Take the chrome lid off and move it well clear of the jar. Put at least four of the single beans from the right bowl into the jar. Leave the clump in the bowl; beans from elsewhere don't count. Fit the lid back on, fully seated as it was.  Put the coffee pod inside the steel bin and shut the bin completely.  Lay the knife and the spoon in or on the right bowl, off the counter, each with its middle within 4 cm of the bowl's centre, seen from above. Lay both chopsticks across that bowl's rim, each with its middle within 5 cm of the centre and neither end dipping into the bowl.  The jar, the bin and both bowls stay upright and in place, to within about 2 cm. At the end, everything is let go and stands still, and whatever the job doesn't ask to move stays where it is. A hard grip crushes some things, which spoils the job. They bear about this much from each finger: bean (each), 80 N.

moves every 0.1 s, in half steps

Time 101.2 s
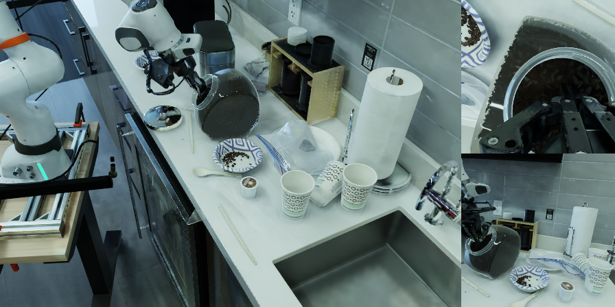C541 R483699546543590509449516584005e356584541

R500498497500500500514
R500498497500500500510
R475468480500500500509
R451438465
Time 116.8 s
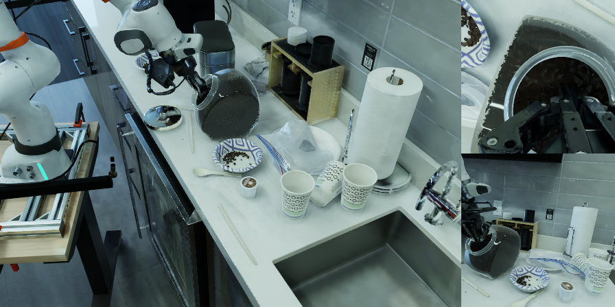C541 R483698546542590509449515585007e360581530

R497498498
R496498499
R496498499
R496498499
R496498499
R494500501
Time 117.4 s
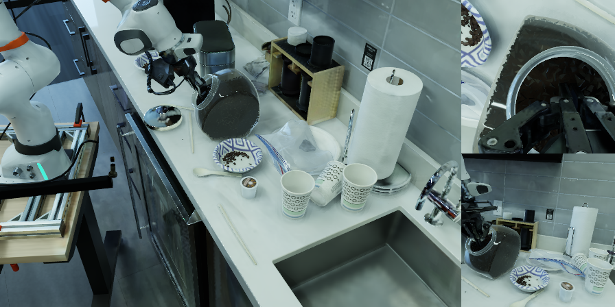C541 R483698546543590509449516584007e359581530

R496500499
R496502499
hold
hold
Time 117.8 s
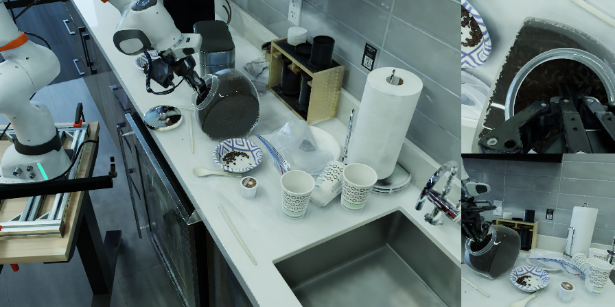C541 R482698546542590509449516584007e359581531

hold
hold
hold
R502500501501502498514
R502500501501502498507
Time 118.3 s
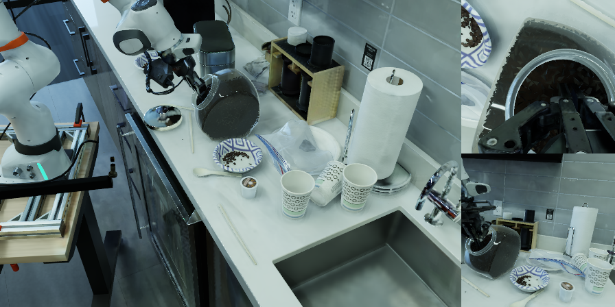C541 R482698546542590509449516584012e358581531

R471468489501502498507
R440438474
R428438477499510509506
R426448483497518518506
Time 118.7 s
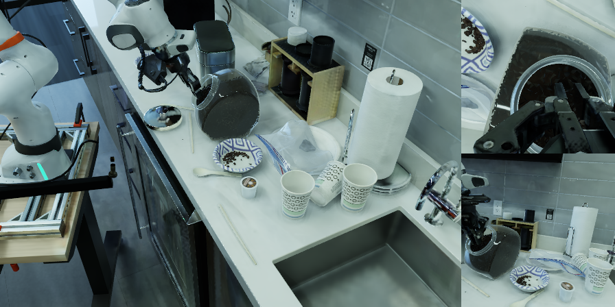C541 R476693544540591509451513586018e349582532

R436472496498528526509
R446494500499536532506
R460512501497540538510
R469520505498542540506
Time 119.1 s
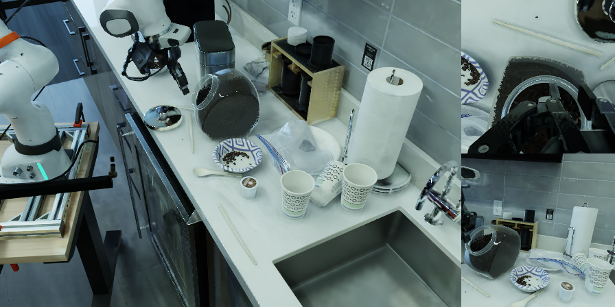C541 R466692545527596505464505593029e340585538

R479524512498542540510
R483524517499542542506
R485528521502540541510
R485528524504540542505
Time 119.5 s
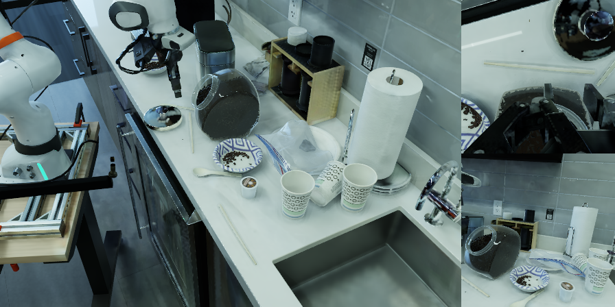C541 R461695547508600501483500599041e344585541

R487530525504540542510
R486528527504540542506
R486528529505540544510
R485526531505540544506
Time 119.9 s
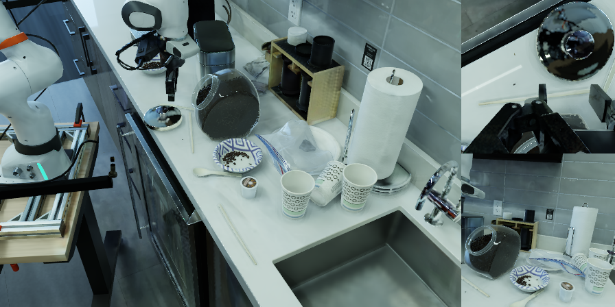C541 R456700550489599503504498600053e354583539

R489524529505538541510
R493520527506534536506
R497514525506530532500
R503506520505520524500
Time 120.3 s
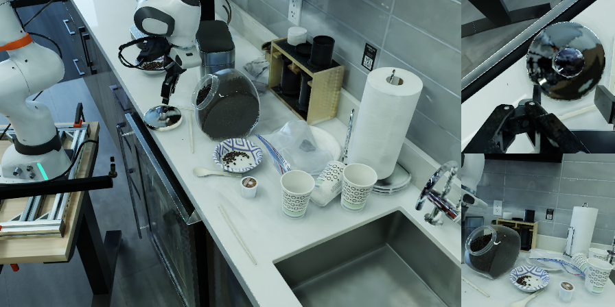C541 R452704553474596507521498598061e365582533

R504502518505516521506
R505502516504514518506
R503502517503516517505
R501502516501516518500
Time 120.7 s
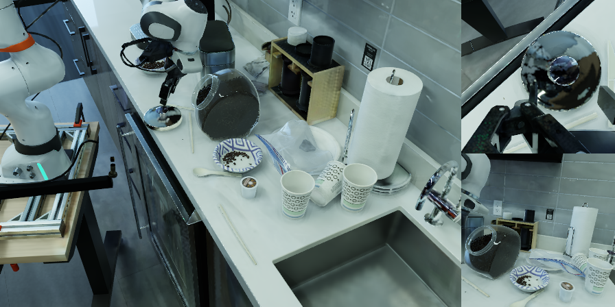C541 R450706555467594511529499596067e371581527

R502502514501516518500
R507498510502512514500
R511494508503508510500
R514492505504504505500
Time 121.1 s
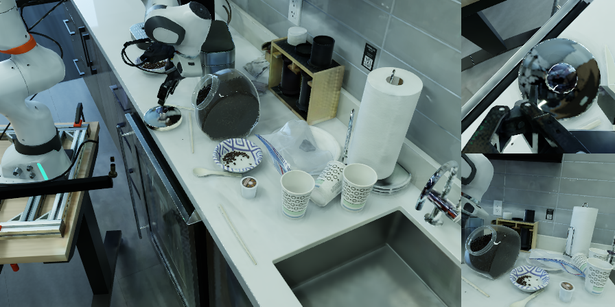C541 R449707556463592513534500594067e375581523

R515490503
R514490501
R514490501
R512490501
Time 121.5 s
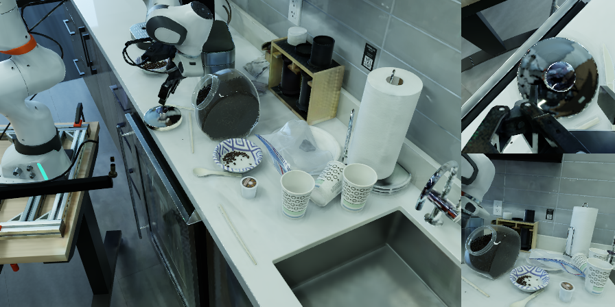C541 R450706556462592514534500594067e376581522

R509494501
R504498501
hold
hold
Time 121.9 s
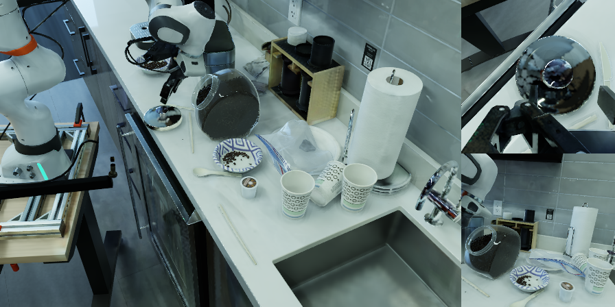C541 R451706557461591515535500594067e378581520

hold
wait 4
R487526501
R478546504
R471562506
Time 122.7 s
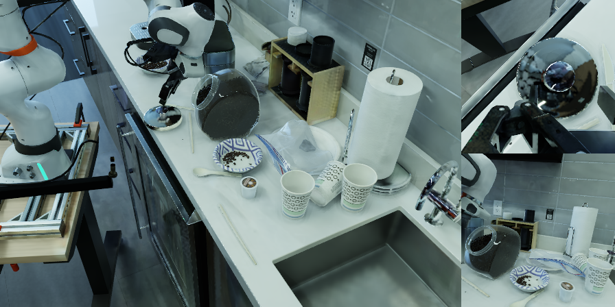C541 R449708557461591514534501594067e378581519

R474562508
R477558511
R483550513
R486544512
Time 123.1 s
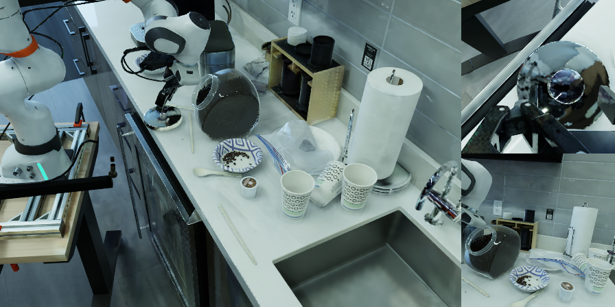C541 R446714557461591513534501594067e381582517

R489540512
R490536510
R491534509
R491532509
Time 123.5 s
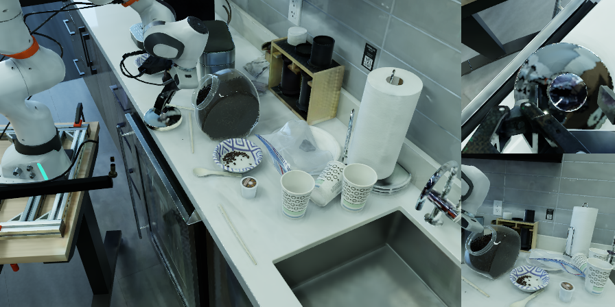C541 R445718558460591514534501594067e383583515

R493530507
R493530507
R494526505
R495520504
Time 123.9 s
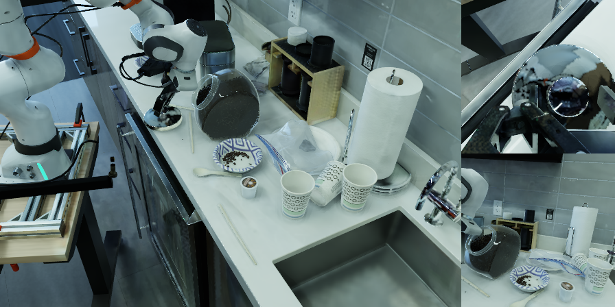C541 R444720559460591514534501594067e385583513

R498518503
R499514502
R500514500
R500514500
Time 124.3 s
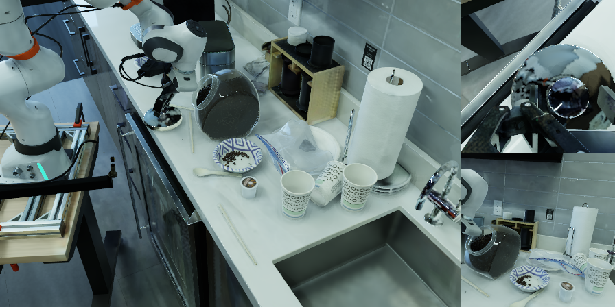C541 R444720559461591514534500594067e385583513

R499512502
R499510502
R499504502
hold
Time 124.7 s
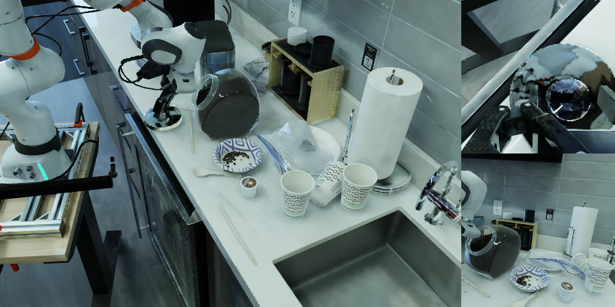C541 R444722559462591514535500594067e385583513

hold
hold
R501498498500500500460
R501498498500500500460
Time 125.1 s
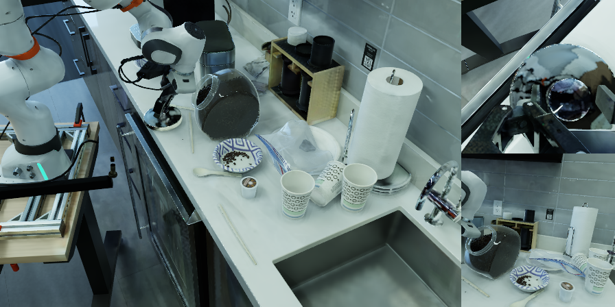C541 R444722559462591514535500594059e385583513

R501498498500500500460
R501498498500500500460
R500498500500500500460
R500498500500500500460
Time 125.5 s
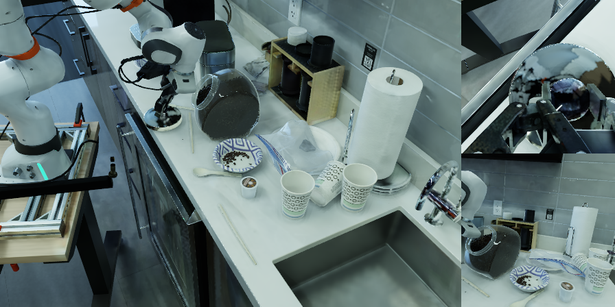C541 R444722559462591514535500594043e385583513

R500498500500500500460
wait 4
R501464498500498497490
R500430497499496494490
R499424494498490479490
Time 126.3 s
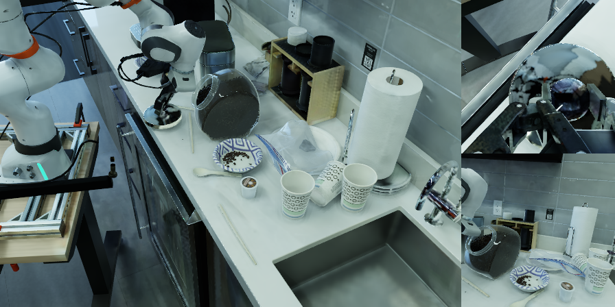C541 R444720559461591516535498593043e383583515

R501432488494482464490
R497448483488476452490
R489462477486474448490
R491470471486474445490
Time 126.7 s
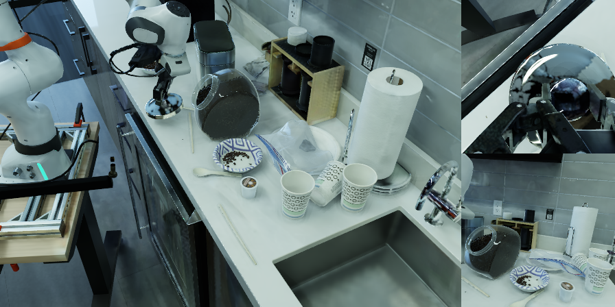C541 R445711561478597513526493596043e360582535

R495474469488476445490
R502474467491476444490
R506470468493476445490
R512466467494476446490
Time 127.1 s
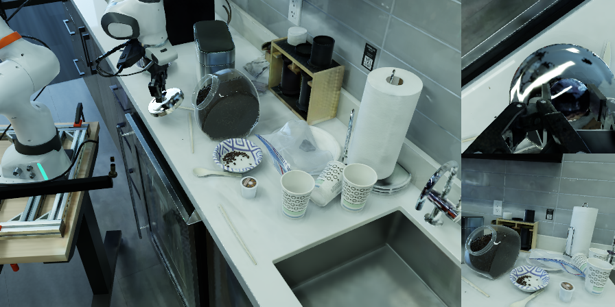C541 R446707559504600508513492599043e338587542

R516460465495476449490
R529446460495476449490
R540434455495476449490
R556420450495474449490
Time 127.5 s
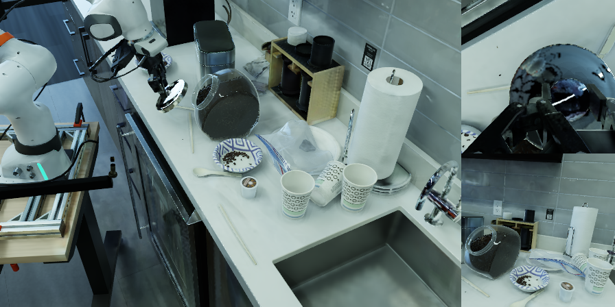C541 R452698554528596507500493600043e325591541

R567410445495474452490
R576406444495474452490
R580404444496474455490e495496479
R572434456496478465490e521482481
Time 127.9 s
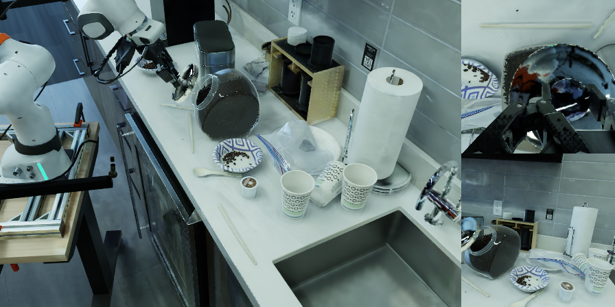C541 R463683546550586509487497599043e321593538

R560464469496484475490
R542488486498488486490
R534512500499492494490
R531522508501494498490
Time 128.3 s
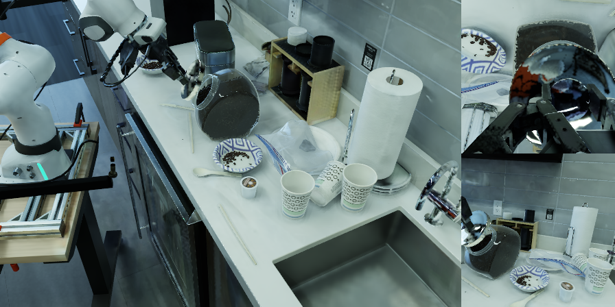C541 R469679543557582509483501599043e323591537

R530526510
R526528512
R523528512
R519524511
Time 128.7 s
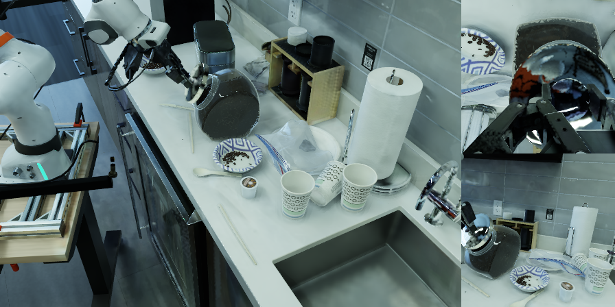C541 R471682543557581510483500599043e329588535

R518524513
R516522512
R515522511
R513516509
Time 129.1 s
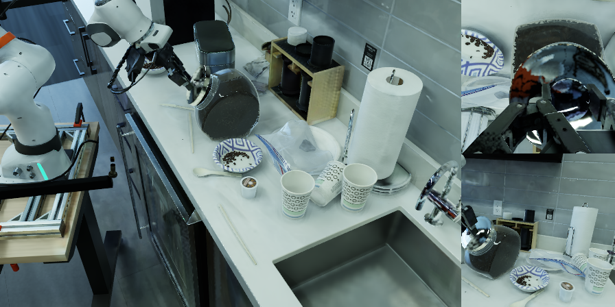C541 R473684543557581510483500599043e333586534

R510512510e526492502
R510508510
R509506509
R509506504
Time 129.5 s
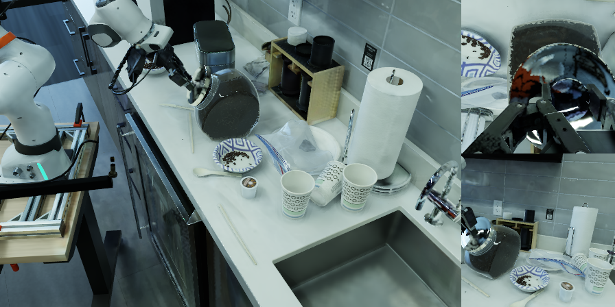C541 R473685544557581511482499598043e334585534

R509506501
R508504499
R507504498
hold
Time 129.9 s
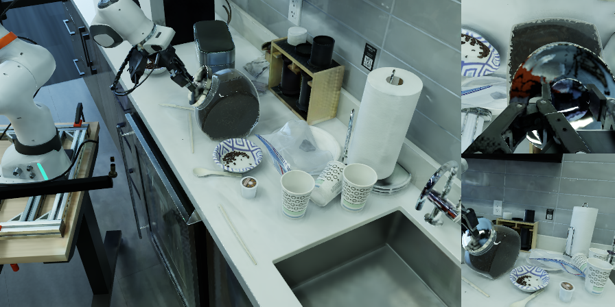C541 R474686544557581511481500598043e336585534

hold
hold
hold
hold
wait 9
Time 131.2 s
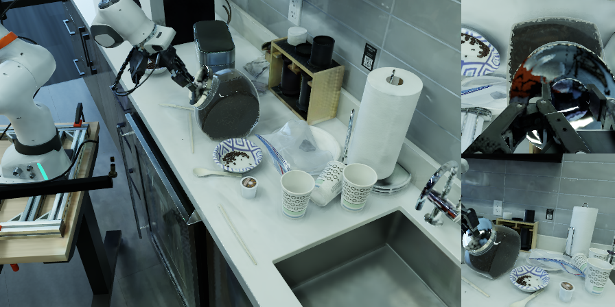C541 R474686544557581511481500598043e337585534

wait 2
R497502500
R497502500
R493508500
R490512500
R490514500
R494516501
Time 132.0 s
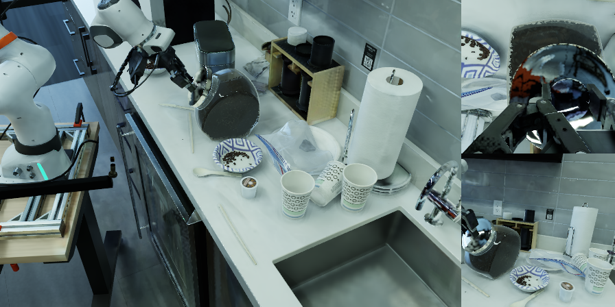C541 R473687544557581511482499598043e336585534

R502518501
R504516501
R505514504
R505512504e517496500
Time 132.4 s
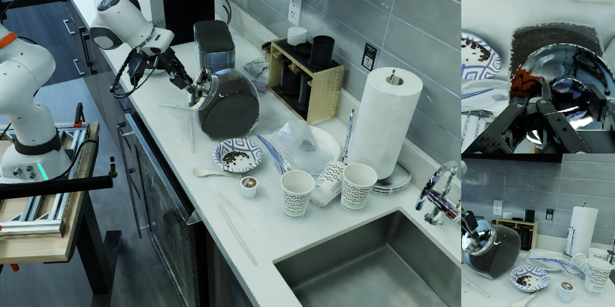C541 R473688544557581511482499598043e337584534

R505510504
R505506504
R506504499
R507504498
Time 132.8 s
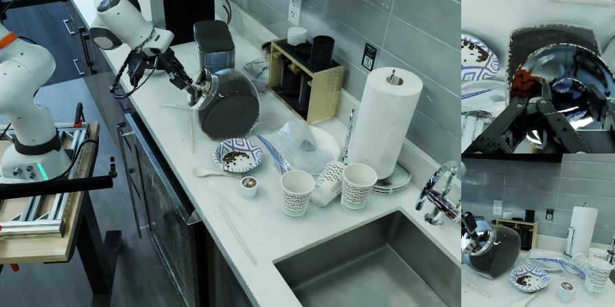C541 R473688545557581511481500598043e338584534

R507504498
R507502500
R506500502
R505498504
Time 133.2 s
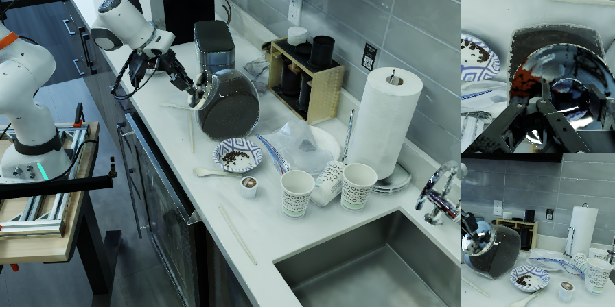C541 R474689544557582511481500598043e339584534

R503498502
hold
hold
hold
hold
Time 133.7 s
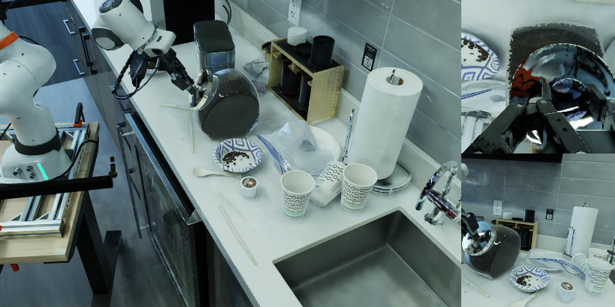C541 R474689544557581511481500598043e339584534

R498500499499500502514
R497500500499500502514
R497500500499500502514
R497500500499500502507
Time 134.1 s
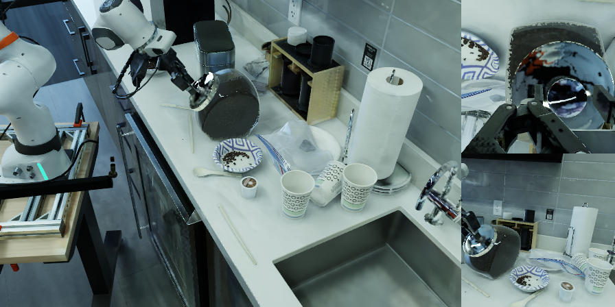C541 R474689545557581511481500598057e340584534

R496500499
R496500499
R496500499
R496500499
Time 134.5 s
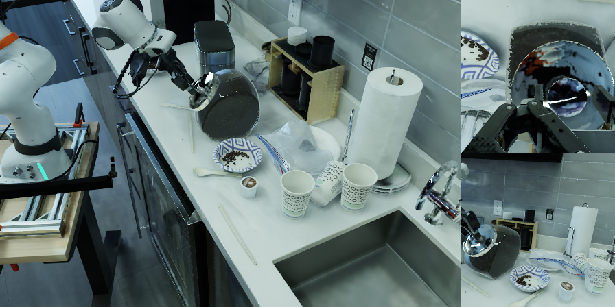C541 R474688545557582511481500598057e339584534

R496502499
R496502499
R496502499
R497502498
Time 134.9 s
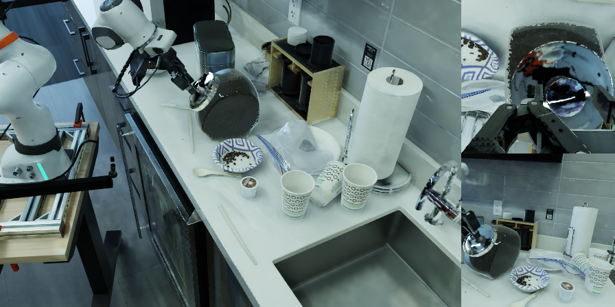C541 R474688545556582511481500598057e338584535

R497502498
R478470514
R460436531500500503500
R464428556499500502489
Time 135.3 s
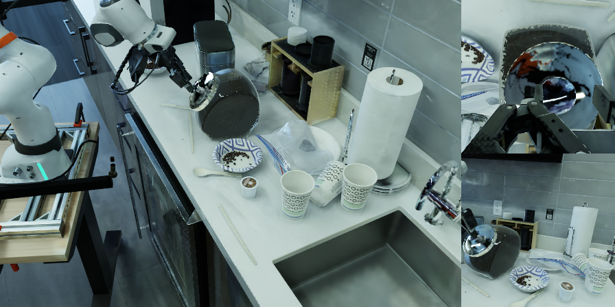C541 R472686548554583512480498598056e334587537

R474430573497500500489
R489444586496500499492
R499466569
R508472570499498502489
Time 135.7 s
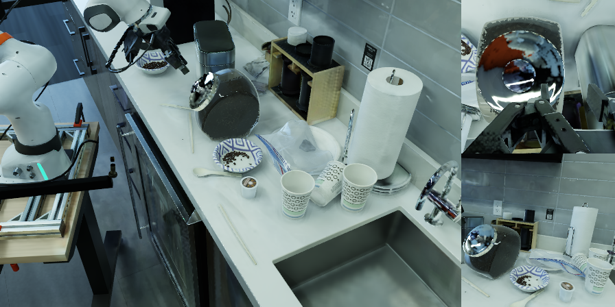C541 R468679558554584510481501598045e322594543

R514472577502498504489
R516470593504498505491
R517472582
R516470586502498504488
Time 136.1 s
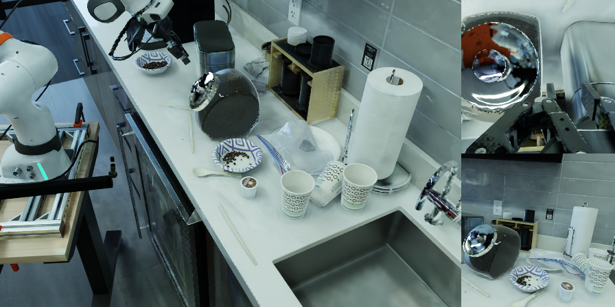C541 R468676569552585509481501598033e322595546

R516468591502496504489
R516464601502496504492
R515468585
R514466589503496502489
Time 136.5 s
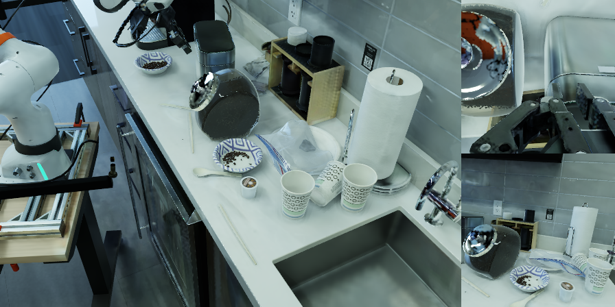C541 R469674578550586508480502598023e324596549

R515466592505496504488
R513464601504496505491
R514466589505496504500
R514468582505496504489
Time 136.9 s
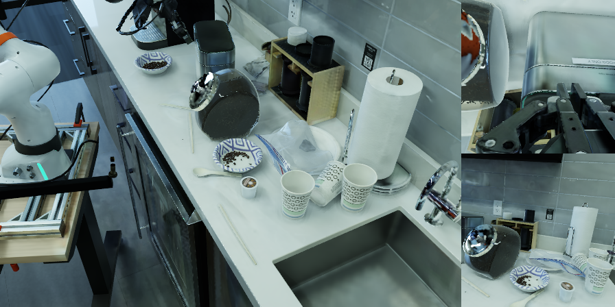C541 R469671590548587508480503598010e326597553

R515470575505496504489
R514470569506496502491
R513472567506496502500
R511472560506496502500
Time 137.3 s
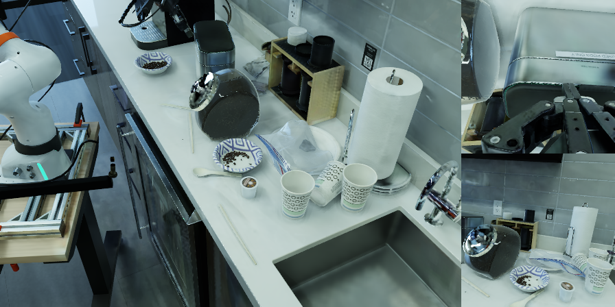C541 R470670596547588507480503598000e327598555

R510474554506496502500e527482493
R511474550508496503500e526482492
R509476549509494501500
R509478549510494503500
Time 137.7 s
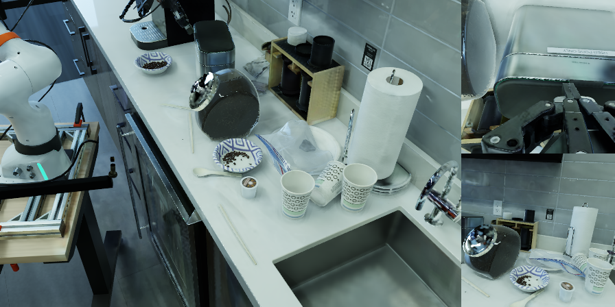C541 R470669600547588506481504598000e328598556

R509478549508494503500
R508478543508494503500
R509478539509494501500
R507480535509494501500
